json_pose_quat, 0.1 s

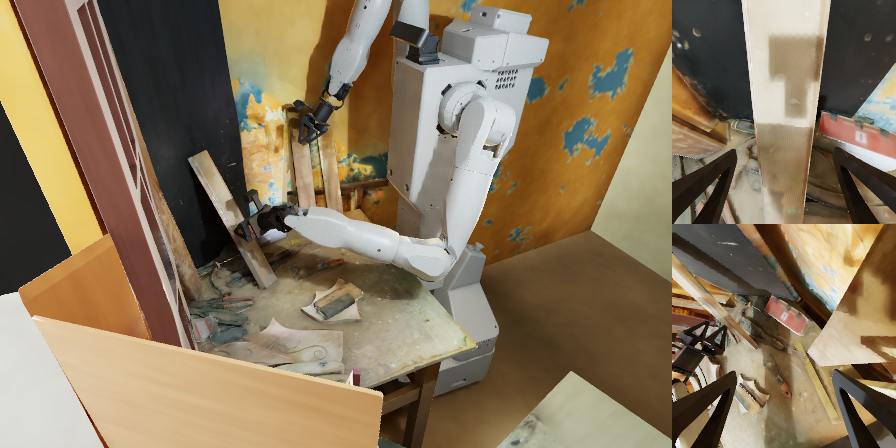R 402 -224 412, 59 -1 -80, -55 -74 -40, 90. L 668 -17 239, 56 -69 -46, -78 -63 -1, 88. Camera 763 1096 981, -28 -78 -56, -94 34 0
{"right": {"position": [0.402, -0.224, 0.412], "rotation": [0.111, -0.885, 0.345, -0.292], "gripper": 0.090}, "left": {"position": [0.668, -0.017, 0.239], "rotation": [0.222, 0.770, -0.371, 0.470], "gripper": 0.088}}

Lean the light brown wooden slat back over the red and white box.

{"left": {"position": [0.683, -0.034, 0.234], "rotation": [0.217, 0.766, -0.373, 0.476], "gripper": 0.089}}
